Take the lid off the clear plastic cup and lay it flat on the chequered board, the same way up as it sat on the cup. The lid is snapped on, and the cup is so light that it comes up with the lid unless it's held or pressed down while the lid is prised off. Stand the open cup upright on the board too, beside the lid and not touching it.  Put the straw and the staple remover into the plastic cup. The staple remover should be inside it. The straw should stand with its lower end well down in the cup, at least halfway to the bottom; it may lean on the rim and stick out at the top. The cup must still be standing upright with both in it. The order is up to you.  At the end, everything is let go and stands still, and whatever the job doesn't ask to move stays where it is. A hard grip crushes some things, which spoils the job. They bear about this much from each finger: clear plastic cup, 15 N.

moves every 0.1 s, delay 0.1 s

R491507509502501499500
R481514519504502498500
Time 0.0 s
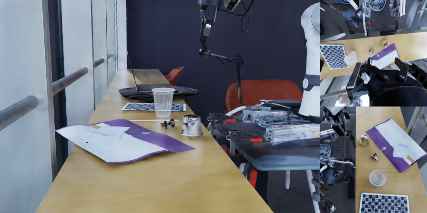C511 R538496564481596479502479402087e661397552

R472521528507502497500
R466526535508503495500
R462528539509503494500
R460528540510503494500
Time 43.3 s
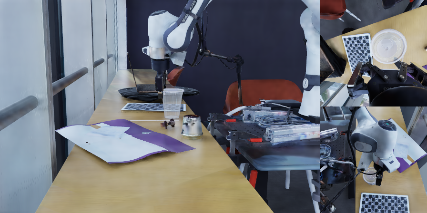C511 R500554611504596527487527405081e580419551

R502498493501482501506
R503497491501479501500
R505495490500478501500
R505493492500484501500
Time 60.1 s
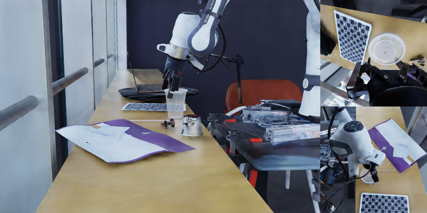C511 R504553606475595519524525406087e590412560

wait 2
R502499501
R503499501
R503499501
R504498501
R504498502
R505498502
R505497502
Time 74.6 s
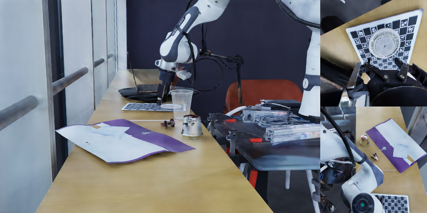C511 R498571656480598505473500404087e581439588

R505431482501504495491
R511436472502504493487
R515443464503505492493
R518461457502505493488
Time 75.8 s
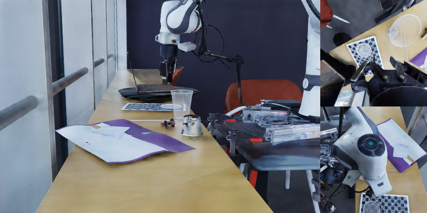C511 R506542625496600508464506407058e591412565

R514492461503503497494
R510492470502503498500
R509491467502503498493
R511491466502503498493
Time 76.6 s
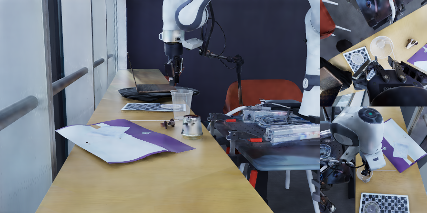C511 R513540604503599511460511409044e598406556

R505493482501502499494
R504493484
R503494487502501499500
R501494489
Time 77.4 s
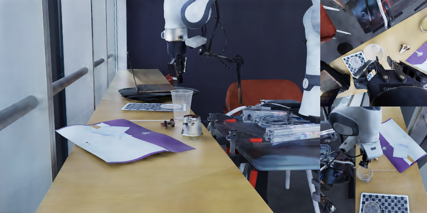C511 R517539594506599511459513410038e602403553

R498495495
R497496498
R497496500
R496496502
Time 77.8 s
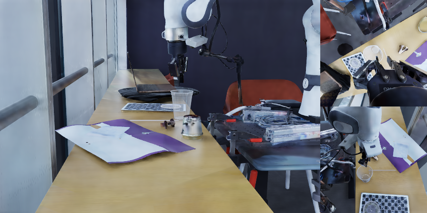C511 R518538592506599511458513410038e603403553

R496496502
R496496502
R496497501
R496498501
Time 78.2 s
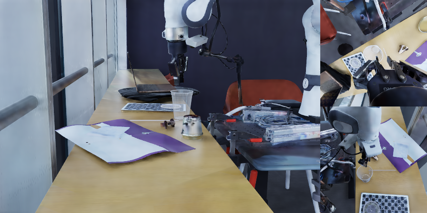C511 R517538592506599512458513410038e603403552

R497499501
R497500501
R497500501
R498500501
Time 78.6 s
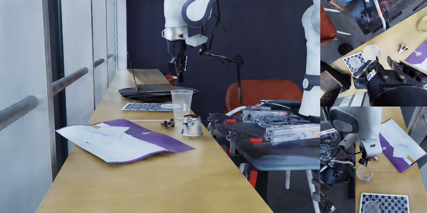C511 R517537592506599512458513410038e603402552

R498501501
hold
hold
hold
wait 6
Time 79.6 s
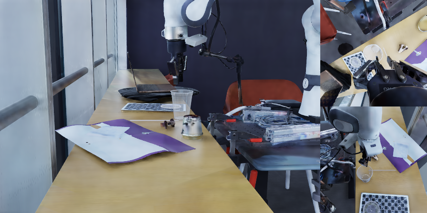C511 R517537592506599512458513410038e603403552

hold
hold
hold
hold
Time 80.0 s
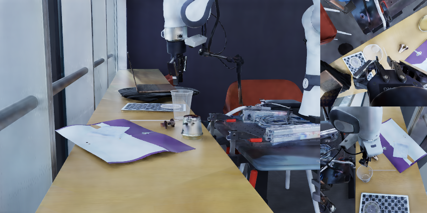C511 R517538592506599512458514410038e602403552

hold
R501512499
R502523498
R502526498
R501529498
R500527498
R500524498
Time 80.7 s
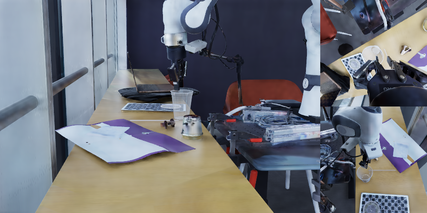C511 R517544593508599513458515410038e599405552

R499518497
R499514497
R499512497
R499511497
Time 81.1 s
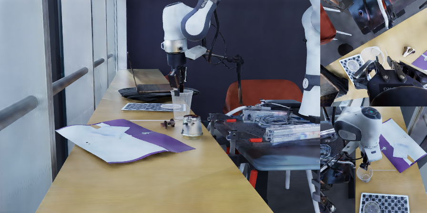C511 R518549593508599514459516410038e595407552

R499512497498501502500
R499512498498501502500
R499510498498501503500
R498507498498501503500
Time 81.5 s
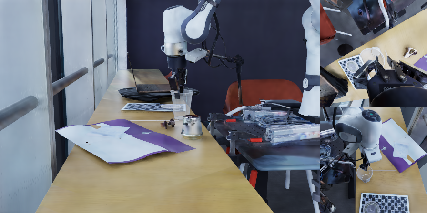C511 R518552593509599514459516410038e593408552

R498504497498501503500
R498502497498501503468
R498501497498501503468
R498501497498501503472
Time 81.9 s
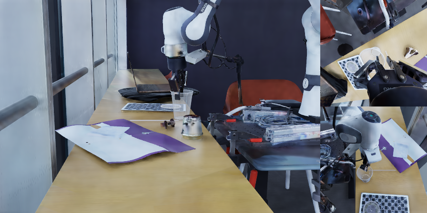C511 R518553593508599514459516410029e593409552

R499502497498501502482
R501502497498500501493
R502501498
hold
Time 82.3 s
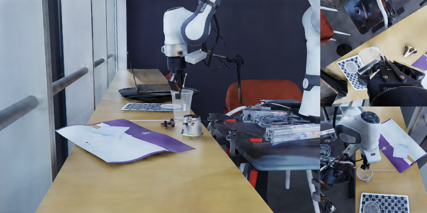C511 R517553593506599512457514411006e593409553

hold
hold
hold
hold
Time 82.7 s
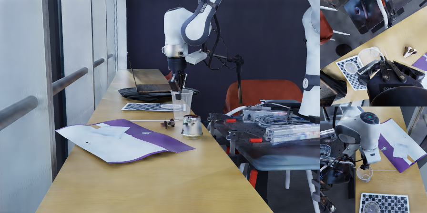C511 R518554593506599512458514410006e593409553

hold
R500498500505500498500
R501498501510500496500
R501497501515500493500
R502497502518501491500
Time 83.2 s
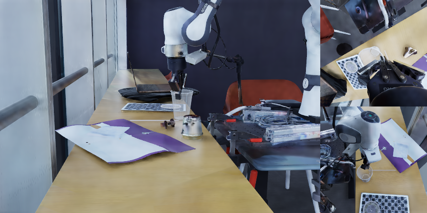C511 R517553592507599515459517410006e593409552

R501498503515502493500
R498499506511502495500
R497499510508502497500
R498498513507502498500
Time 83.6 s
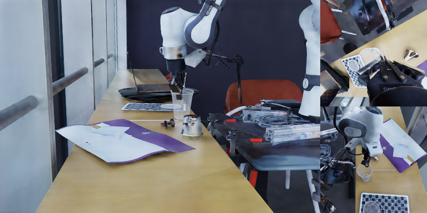C511 R518553590512596524461527412006e592409548

R498498513506502498500
R498498510506502498500
R498499506504502498500
R498500503503501499500
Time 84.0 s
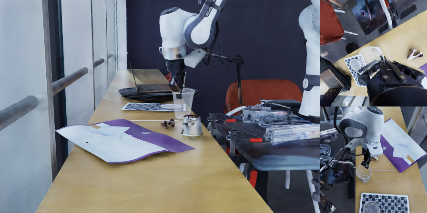C511 R518553592513595527460530413006e591409548

R498500502
R500500501
hold
hold
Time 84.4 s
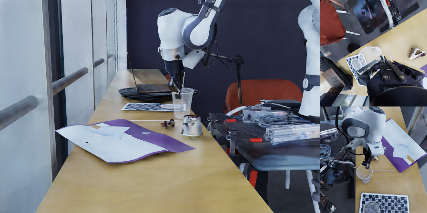C511 R517553593514595529460533414006e590410547

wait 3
R501494499
R501489499
R500476500499501500500
R499463501498502501500
R489464510498502502500
R480469519497502502500
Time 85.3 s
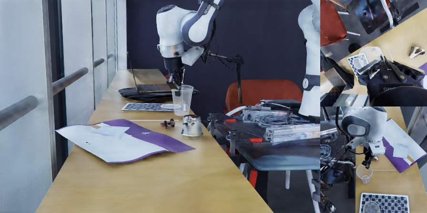C511 R517548594515594530459533415006e591409547

R481480519496501501500
R476491523495501501500
R471499527495501500500
R466505529495501500500
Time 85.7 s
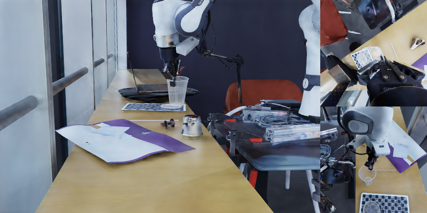C511 R511540601513595529455532416006e592409549

R462508532495500500500
R459510532495500500500
R459510531495500500500
R458509532495501500500
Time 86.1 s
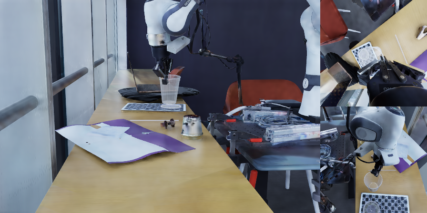C511 R503540611513595527454530417006e586414552

R457508532495501501500
R457508532495500501500
R456508532495500501500
R456508533494500501500
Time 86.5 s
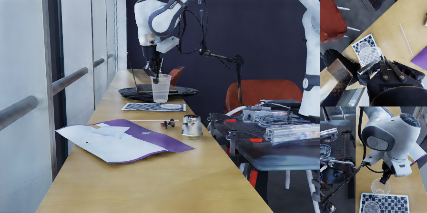C511 R493540621514596526452530418006e579422556

R455508532494500501500
R455510533494500502500
R456511532494500502500
R460511529494500502500
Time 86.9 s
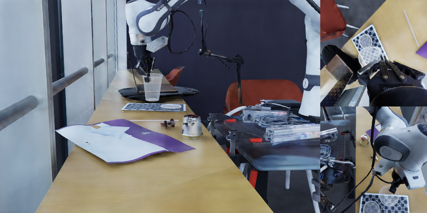C511 R483540630514596524450528418006e572432562

R466511522495499502500
R472516516495499502500
R478519510495499502500
R482520506495498502500
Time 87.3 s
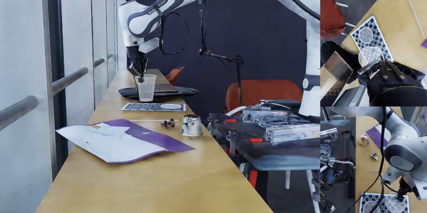C511 R476542637515596524449528419006e568443567

R485519505495498503500
R487516504495498503500
R489514502493498504500
R491513501492498505500
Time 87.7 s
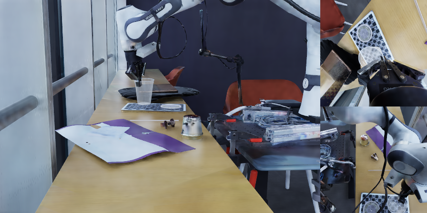C511 R474546638515596523449528419006e566448569

R492513500490498506500
R493513501491498506500
R492510501492498506500
R491508501494498505500
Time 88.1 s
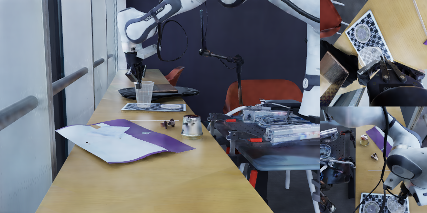C511 R474549638514597519448523418006e566450570

R491506500495498505533
R490505500496498504533
R490505500496498504530
R491505501496498504520
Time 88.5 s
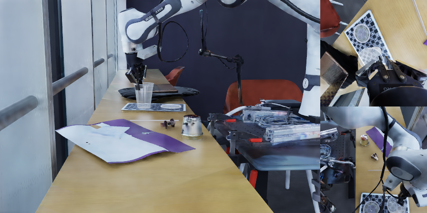C511 R474549638513598518448522417024e566450571

R492504502496498504511
R495503503498499503500
R497502502
hold
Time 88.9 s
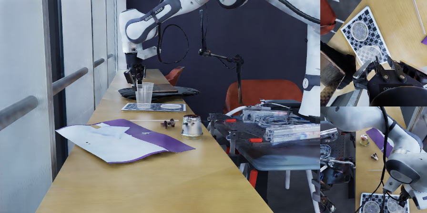C511 R472550639509598515448517416040e566451573

R499500498
R500499498
hold
hold
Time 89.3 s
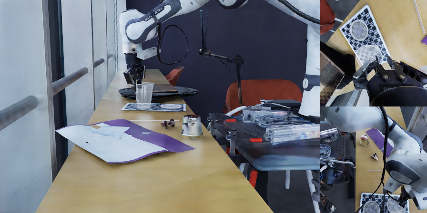C511 R471551639509599514449517416040e566452573

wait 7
R502499500
R502499500
hold
hold
hold
hold
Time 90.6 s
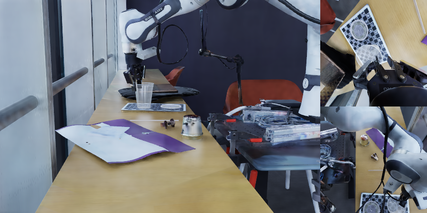C511 R472551639509598515449517416040e566451572

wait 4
R500490500
R500481500
R501466500
R502455499
R509457486494503494500
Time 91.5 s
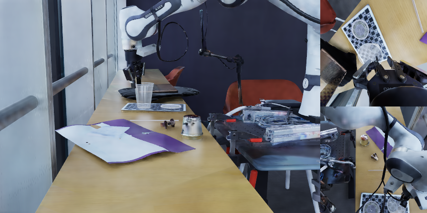C511 R471545639508599516448517416040e567449572

R514464475489504490500
R516484464487506488500
R513502459486506489500
R511514460487506490500
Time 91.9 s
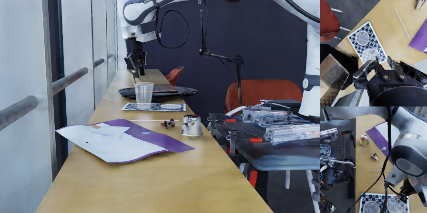C511 R476535632517598507446515417040e568446572

R511520460487506490500
R511523460487506490500
R509522462487506491500
R509521461487506491500
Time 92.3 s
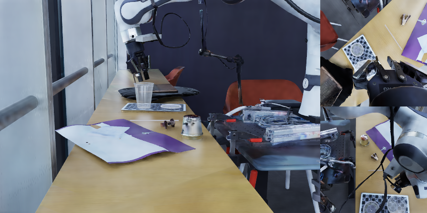C511 R481539619528596493443511419040e567448571

R510520460487506490500
R509518462487506491500
R509519462487507491500
R510519461487507491500
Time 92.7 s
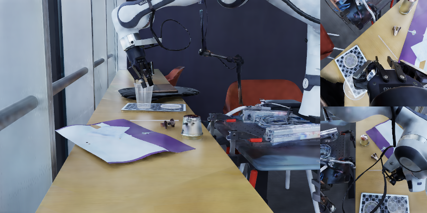C511 R486544607537591481440507421040e566452571

R510518463487507491500
R511518462487507490500
R511518462486507490500
R510517464486507491500
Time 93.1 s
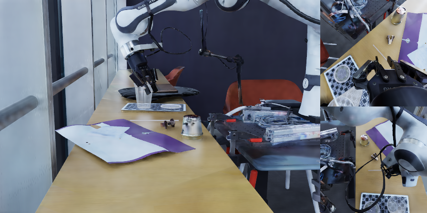C511 R491548594544584468436505423040e565455571

R510517463486507491500
R510517463486507491500
R509515465487507491500
R505511475490506494500
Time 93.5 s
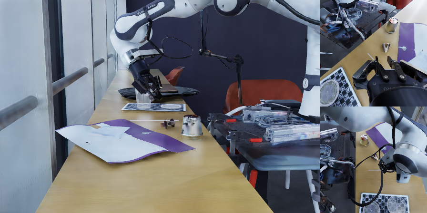C511 R496553583550575456432503427040e564459571

R504509479491505495505
R503507482492505495505
R504505482492505495500
R503505484492504495500
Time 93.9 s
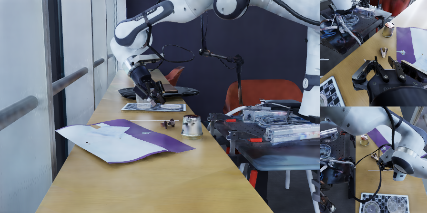C511 R498556576553569450430502429045e563462571

R503505486493504496500
R502504489494504497500
R501504490494504497500
R501503490494504497500
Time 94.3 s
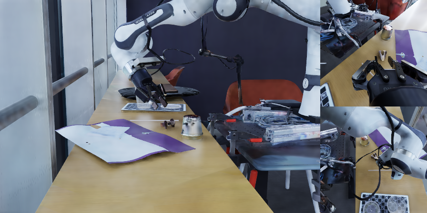C511 R500558572554565446428502430045e563464571

R501502490494504497500
R501502492494503498500
R500501495495503498500
R499500497496502499500
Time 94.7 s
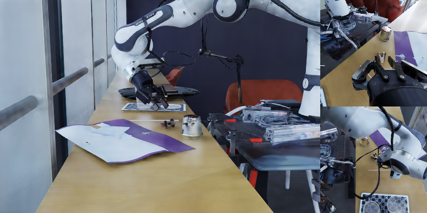C511 R501559569554562444427502431045e563465571

R498500498496502499500
R498499498497502499500
R498500499497502499500
R497500500497502499500
